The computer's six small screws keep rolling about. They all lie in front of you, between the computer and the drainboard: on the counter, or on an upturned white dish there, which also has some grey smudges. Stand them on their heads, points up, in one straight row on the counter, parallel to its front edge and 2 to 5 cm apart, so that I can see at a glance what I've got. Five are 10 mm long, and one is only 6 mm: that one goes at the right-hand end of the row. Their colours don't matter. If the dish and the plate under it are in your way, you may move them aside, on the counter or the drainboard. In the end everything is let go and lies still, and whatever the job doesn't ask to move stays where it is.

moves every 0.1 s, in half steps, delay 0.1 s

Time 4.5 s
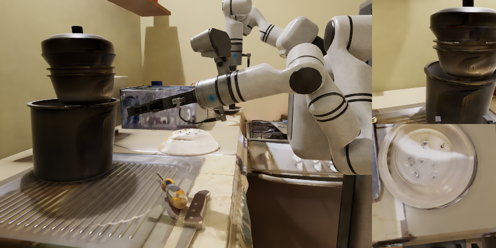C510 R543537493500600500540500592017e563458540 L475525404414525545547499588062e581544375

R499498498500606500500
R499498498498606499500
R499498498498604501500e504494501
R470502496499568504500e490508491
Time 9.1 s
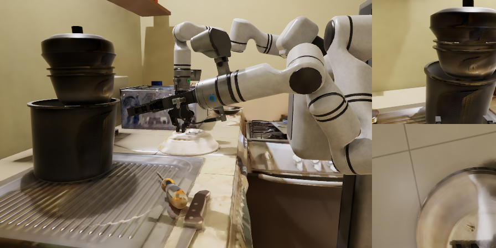C510 R498557494495600500592504462016e550476511 L475525404414525545547499588062e581544375

R500506500
R500506500
R502506499
R503506497
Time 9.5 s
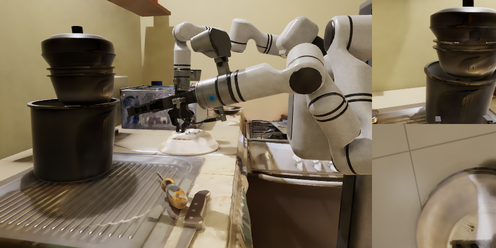C510 R497557494495600500592505462016e550477511 L475525404414525545547499588062e581544375

R503506497
R502506499
R502506499
R503506497
R503506497
R502506499
R502506499
R502504499
R503502497
R503504497499500498490
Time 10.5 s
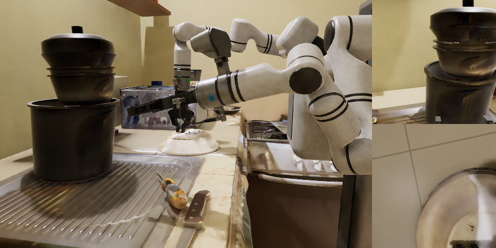C510 R497557494495600500592505462016e550476511 L475525404414525545547499588062e581544375

R502504499499500498490
R503502497500500500495
R501500496
hold
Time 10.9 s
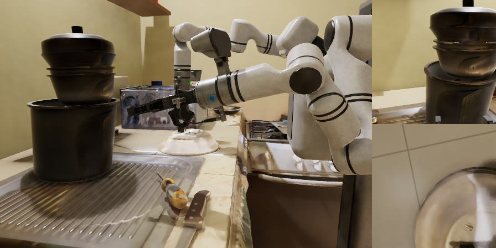C510 R498558493495600500592504462005e550477511 L475525404414525545547499588062e581544375

hold
R502492499500500500506
R502486499
R495468480498500506500
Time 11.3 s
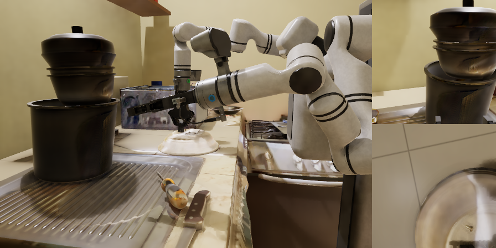C510 R498557494495600500592504462005e550476511 L475525404414525545547499588062e581544375

R488454459497500510500
R489466470498498508500e505482491
R497488489
hold
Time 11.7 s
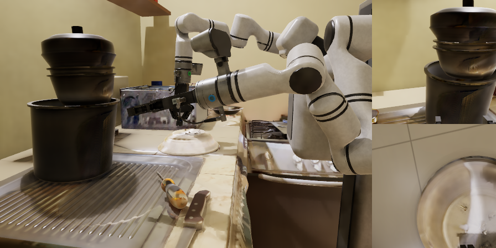C510 R497551489491600499592508462005e551473510 L475525404414525545547499588062e581544375

hold
hold
R499500502504454501500
R499500502508408502500
R498500501508396502500
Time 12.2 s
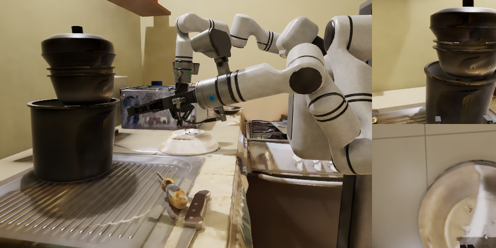C510 R497551489491600499599509487005e551473511 L475525404414525545547499588062e581544375

R498500499510396501500
R498500499510396503500
R501500496508394502500
R499500502508396502500
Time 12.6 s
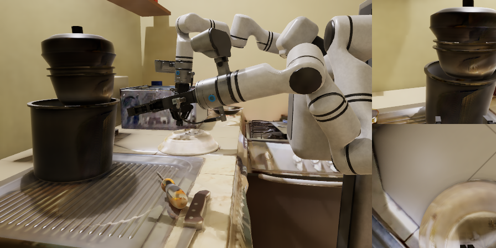C510 R497551489491600498577508564005e551473512 L475525404414525545547499588062e581544375

R498500501510398503500
R515496504494434509500
R533494507474472512500
R543492526469482514500e541516669
